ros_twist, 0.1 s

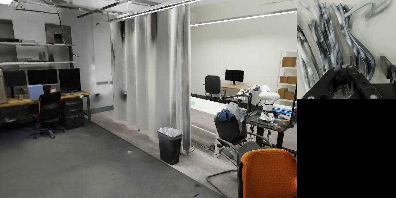R 447 656 11, -7 15 -99, 91 41 0, 47. Camera -3102 -1090 967, 62 75 -22, 77 -64 0

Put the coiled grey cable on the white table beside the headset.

twist: {linear: {x: 0.000, y: -0.005, z: 0.032}, angular: {x: 0.00, y: 0.00, z: 0.00}}
gripper: {position: 0.046}
